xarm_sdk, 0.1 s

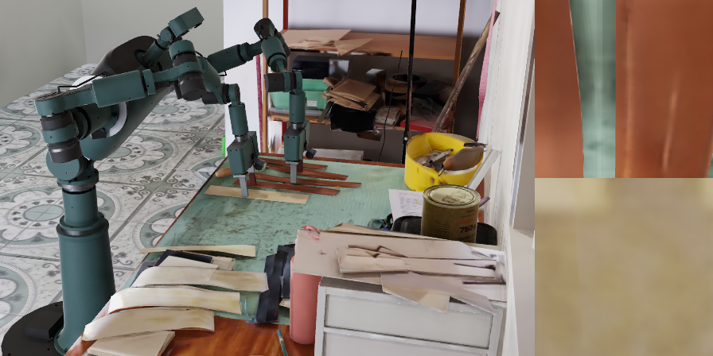R 340 29 24, 14 0 -99, -1 -100 0, 72. L 460 119 43, 1 0 -100, 1 -100 0, 73. Camera 905 -1932 891, -23 89 -38, 97 25 0
right.set_servo_cartesian([340.3, 29.5, 23.9, -180.0, -8.0, -0.5])
right.set_gripper_position(715)
left.set_servo_cartesian([459.9, 118.6, 42.6, -179.8, -0.3, 0.4])
left.set_gripper_position(724)

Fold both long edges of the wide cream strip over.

right.set_servo_cartesian([325.7, 29.3, 24.7, -179.9, -11.2, -0.2])
right.set_gripper_position(709)
left.set_servo_cartesian([454.9, 68.5, 40.8, -179.6, -0.2, 0.4])
